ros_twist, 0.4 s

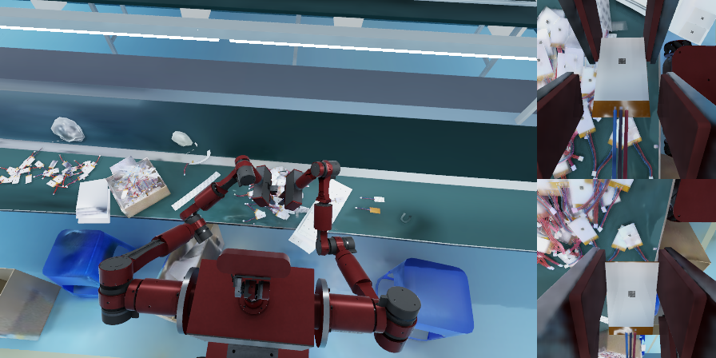R 492 -62 172, 0 42 -91, -100 -1 0, 27. L 492 -22 185, 0 -42 -91, -100 0 0, 41. Camera -136 -41 1335, 53 3 -84, 8 -100 1

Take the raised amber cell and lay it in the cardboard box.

right_twist: {linear: {x: 0.000, y: 0.000, z: 0.000}, angular: {x: 0.00, y: 0.00, z: 0.00}}
right_gripper: {position: 0.022}
left_twist: {linear: {x: -0.001, y: -0.003, z: 0.003}, angular: {x: 0.01, y: -0.01, z: 0.00}}
left_gripper: {position: 0.022}
